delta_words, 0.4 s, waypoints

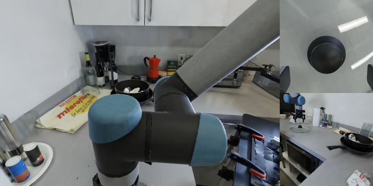R -37 402 162, 0 100 0, 90 1 -45, 85. Camera 504, 0 45 89, 100 -1 0

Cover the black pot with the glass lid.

R down 45 tipaway 0 open 1
